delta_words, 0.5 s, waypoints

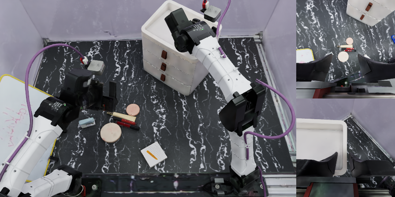R 188 677 639, 58 49 66, 77 -5 -64, 42. L -179 731 442, 29 65 70, 95 -12 -28, 91. Camera 950, -3 86 51, 100 3 0

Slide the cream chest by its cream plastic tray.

R right 4 down 9 near 1 tipaway 2 ccw 1 tipleft 1 open 1 L right 0
